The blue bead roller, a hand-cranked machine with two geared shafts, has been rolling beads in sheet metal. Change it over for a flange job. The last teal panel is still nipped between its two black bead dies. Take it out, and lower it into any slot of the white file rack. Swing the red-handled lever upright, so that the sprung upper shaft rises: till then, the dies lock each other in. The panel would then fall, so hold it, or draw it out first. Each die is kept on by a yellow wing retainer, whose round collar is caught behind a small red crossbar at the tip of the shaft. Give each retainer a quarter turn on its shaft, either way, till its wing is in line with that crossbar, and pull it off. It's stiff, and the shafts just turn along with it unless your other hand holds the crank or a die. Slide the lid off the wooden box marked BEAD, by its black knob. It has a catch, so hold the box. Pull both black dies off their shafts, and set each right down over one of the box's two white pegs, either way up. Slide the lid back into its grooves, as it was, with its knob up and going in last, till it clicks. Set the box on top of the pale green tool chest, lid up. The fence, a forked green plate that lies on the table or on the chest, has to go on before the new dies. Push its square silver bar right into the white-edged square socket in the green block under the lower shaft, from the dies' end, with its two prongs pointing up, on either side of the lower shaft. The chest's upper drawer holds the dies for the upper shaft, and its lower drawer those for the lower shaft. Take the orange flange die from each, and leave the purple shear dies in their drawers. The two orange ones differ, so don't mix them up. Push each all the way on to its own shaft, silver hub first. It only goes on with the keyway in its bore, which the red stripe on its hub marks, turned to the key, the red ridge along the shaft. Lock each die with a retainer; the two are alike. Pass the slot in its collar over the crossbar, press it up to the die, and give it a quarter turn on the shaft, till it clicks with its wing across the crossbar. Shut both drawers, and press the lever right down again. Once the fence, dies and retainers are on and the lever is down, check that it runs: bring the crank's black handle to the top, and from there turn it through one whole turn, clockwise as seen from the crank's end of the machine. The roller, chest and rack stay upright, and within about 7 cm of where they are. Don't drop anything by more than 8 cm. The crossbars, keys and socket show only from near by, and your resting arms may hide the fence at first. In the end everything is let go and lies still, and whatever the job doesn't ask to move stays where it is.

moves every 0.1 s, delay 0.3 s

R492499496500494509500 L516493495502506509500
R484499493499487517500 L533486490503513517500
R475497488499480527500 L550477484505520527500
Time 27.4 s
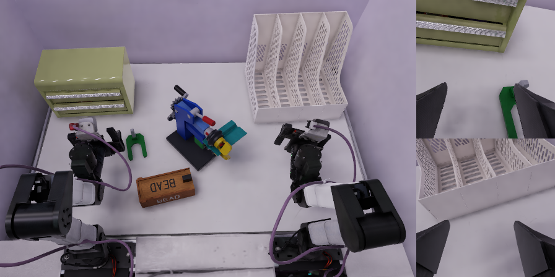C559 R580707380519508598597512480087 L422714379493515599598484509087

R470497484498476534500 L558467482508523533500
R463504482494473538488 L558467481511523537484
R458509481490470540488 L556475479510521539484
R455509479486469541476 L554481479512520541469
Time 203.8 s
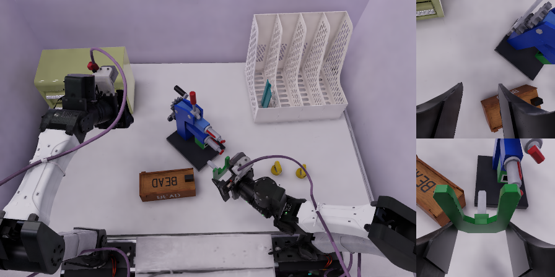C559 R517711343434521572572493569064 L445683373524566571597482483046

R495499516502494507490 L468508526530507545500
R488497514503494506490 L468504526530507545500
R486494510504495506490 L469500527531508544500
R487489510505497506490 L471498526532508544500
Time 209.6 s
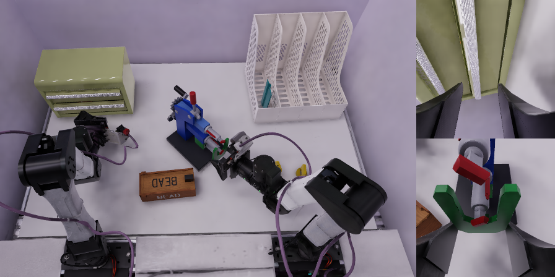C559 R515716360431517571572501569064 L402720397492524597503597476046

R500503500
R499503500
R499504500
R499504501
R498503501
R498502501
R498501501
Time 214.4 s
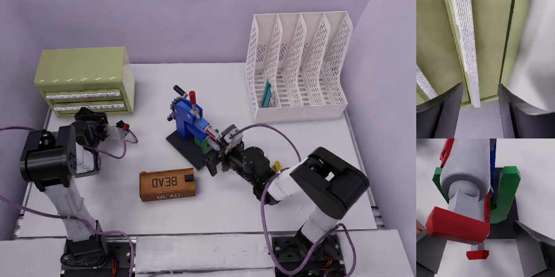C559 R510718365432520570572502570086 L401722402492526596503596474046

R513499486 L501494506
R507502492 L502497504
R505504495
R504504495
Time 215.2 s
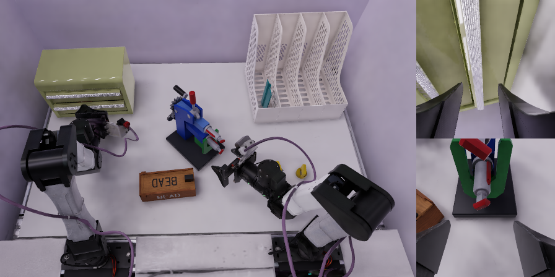C559 R518716357431517570572501570086 L401721404492525596503597475046

R501501498
hold
hold
hold
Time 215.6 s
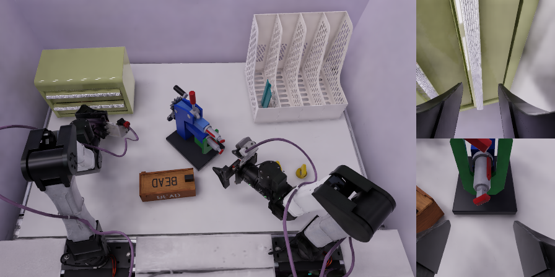C559 R518717356431518570572501570086 L401721404492525596503597475046

L499500504
L499500508
L499499511
L499499512
L500500509
L500501505
L500502502
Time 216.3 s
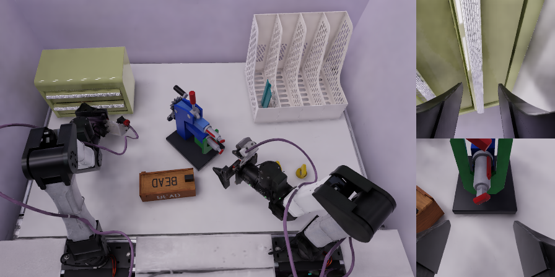C559 R519717356431518570572501570086 L401721406491525596503597475046

hold
hold
hold
hold
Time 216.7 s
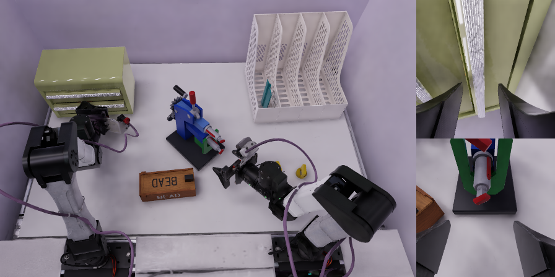C559 R519717356431518570572501570086 L401721408492525596503597475046

hold
L500499500499500500481
L500499500499500500481
L500499500499500500485
L500498500
hold
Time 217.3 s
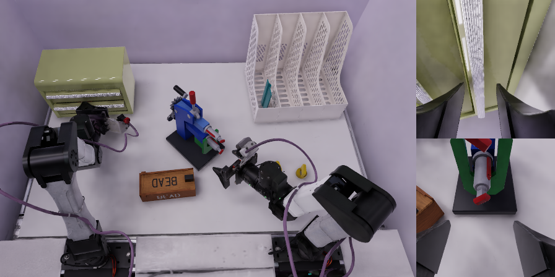C559 R519717356431518570572501570086 L401721408492526596503597474035

hold
hold
L500499499500500500482
L500499499500500500482
L501501499499500500487
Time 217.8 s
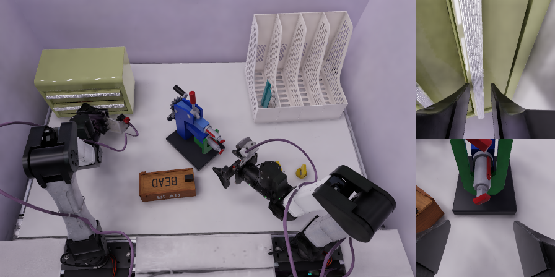C559 R519717356431518570572501570086 L401721408492526596503597474027

L501503498499500500491
L501503498499500500491
L501503498499500500491
L501502497
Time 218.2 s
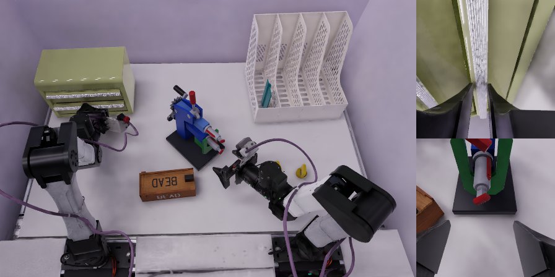C559 R519717356431518570572501570086 L401720408492525596503597475018

L501502497
L501502492
L502503487
L502503477
L503502471
L504502466
L503502464
L504501464
L504501464
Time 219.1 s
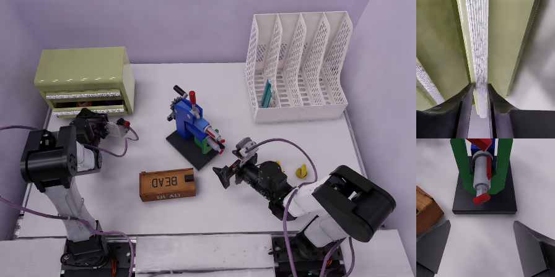C559 R519717356431518570572501570086 L401720402490526596503597474019

L505501467
L505501471
L504500478
L504500483
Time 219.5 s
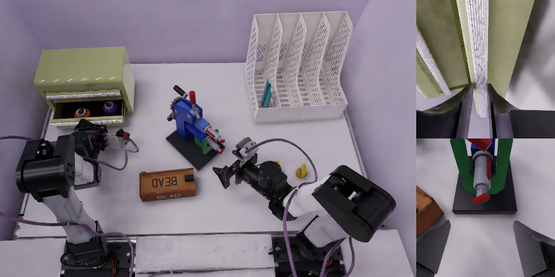C559 R519717356431518570572501570086 L402720391489526596503596474019

L504500490
L503500494501503500490
L503500497501503499490
L503500498501503499490
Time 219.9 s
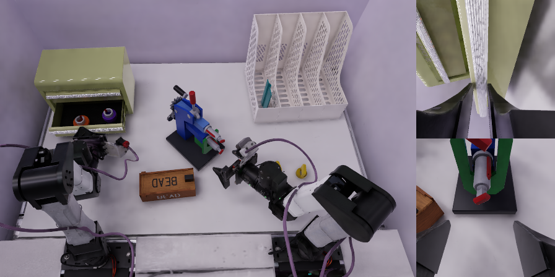C559 R519717356431518570572501570086 L403720384489526596503596474019

L503500498501503499490
L503500498501503500490
L503500499
L503500499
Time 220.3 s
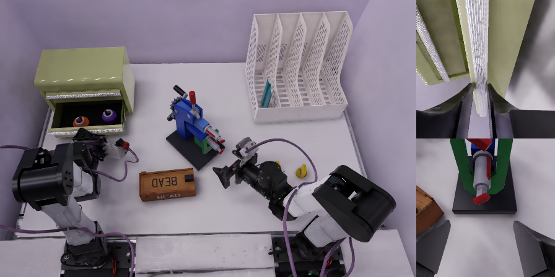C559 R519717356431518570572501570086 L403720383489526596503596474019

L502500499
L502500500
L502500501
hold
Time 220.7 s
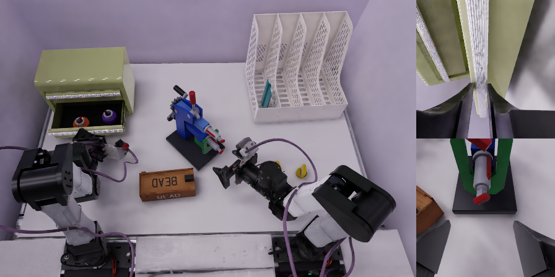C559 R519717356431518570572501570086 L403720382490526596504597474019

hold
L501500501500501500519
L501500501500501500519
L501500501500500500517
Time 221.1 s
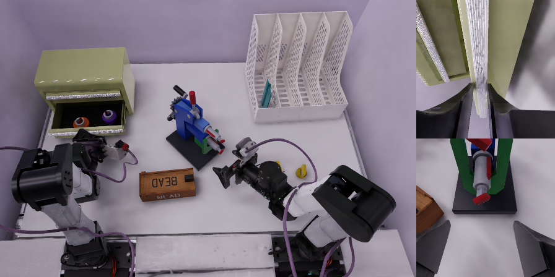C559 R519717356431518570572501570086 L403720382491526596503597474019

L497498502
L496497502
L494497501501497501500
L494497501501497501500
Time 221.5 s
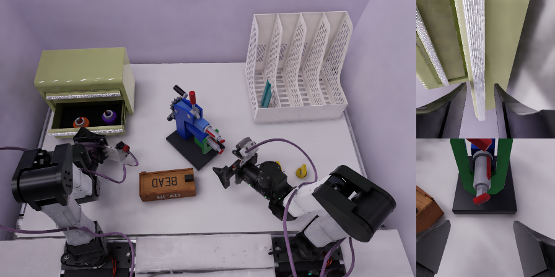C559 R519717356431518570572501570086 L405721382494526596504596474036

L495497497
L498497492
L499495483501498499505
L501494473500498497505
L500485477500494488512
L497478484500490478509
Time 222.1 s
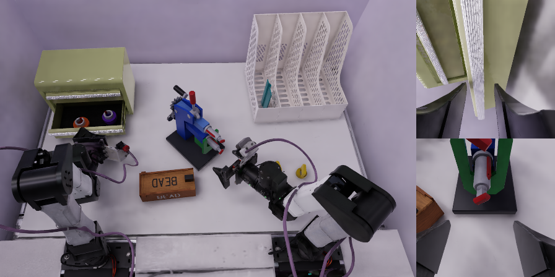C559 R519717356431518570572501570086 L404722381493527596504596473037

L495478493496486467515
L495485498492484458510
L495490501488483453515
L496497499486483449509
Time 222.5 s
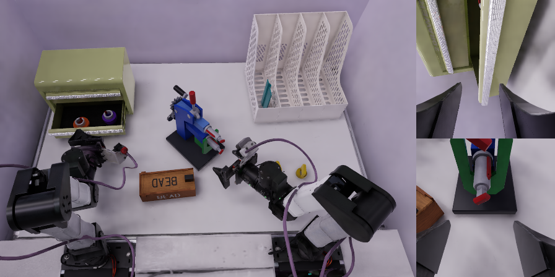C559 R519717356431518570572501570086 L405714376491524597513596477050

L496502497484482448506
L497500498484481448500
L498492512484480449500
L500484525485480449500
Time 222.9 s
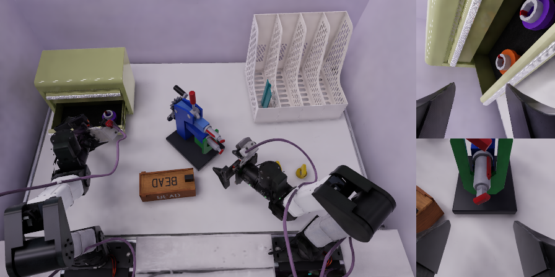C559 R519717356431518570572501570086 L403703379489530595551584480066

L502492531484478450500
L504504527482477451500
L509530505479477455500
L512547488478477459500
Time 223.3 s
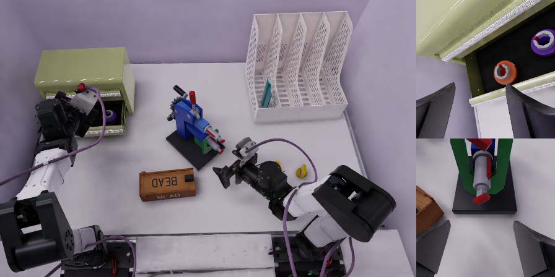C559 R519717356431518570572501570086 L400694388487543589584553486066

L513548478481481468500
L510537479486485476500
L507520486492491485500
L504510490496494490500
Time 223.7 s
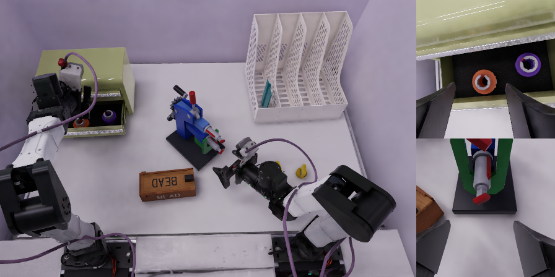C559 R519717356431518570572501570086 L401700394490561578599516500066

L503507492497497493500
L502506493498498495500
L502506493498499496500
L502506494497499496500
